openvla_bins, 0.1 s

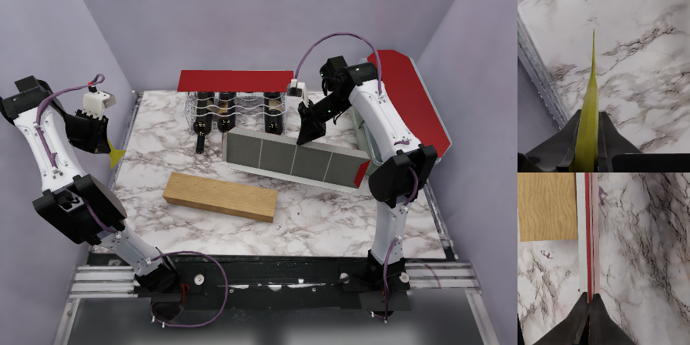R 118 -95 775, -75 43 51, 21 -57 79, 2. L -436 -73 755, 20 3 98, 92 34 -20, 7. Camera 852, 0 -49 -87

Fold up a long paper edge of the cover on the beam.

127 128 128 128 128 128 0 128 128 128 128 128 128 0
